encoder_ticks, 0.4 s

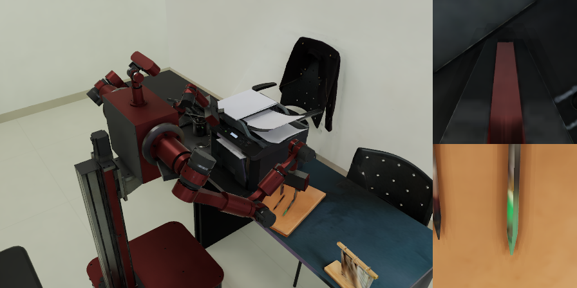R joints 143 -81 -92 -72 10 123 -23, 534 -362 111, 4 2 -100, 37 -93 0, 60. L joints -121 -103 147 -118 9 120 -17, 519 140 267, 58 -12 -80, -51 -82 -24, 0. Camera -544 -1269 1334, 48 67 -56, 81 -59 0
3676,1131,1004,1225,2160,3448,1791,60,676,877,3716,700,2149,3416,1851,0

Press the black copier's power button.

3678,1133,1005,1216,2161,3457,1791,59,686,872,3708,710,2158,3405,1867,0
